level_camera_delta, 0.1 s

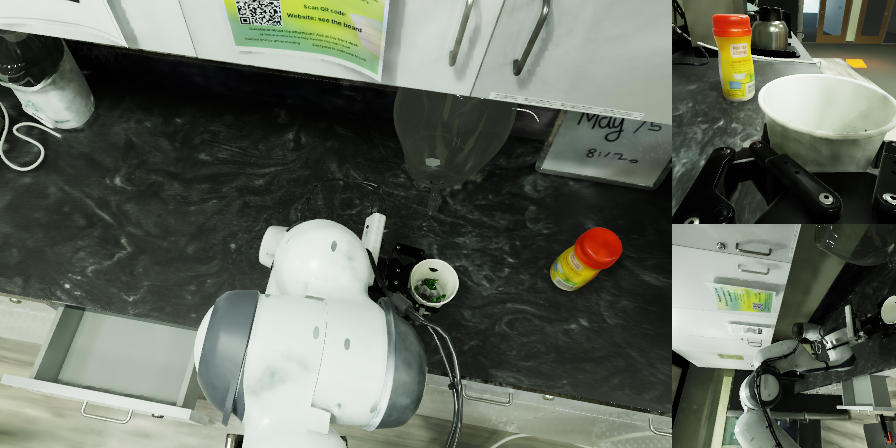R 203 934 313, 96 18 -21, -21 0 -98, 77. Camera 1026, 1 90 44, 100 -1 0

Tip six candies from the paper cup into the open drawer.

R489496495501507503499
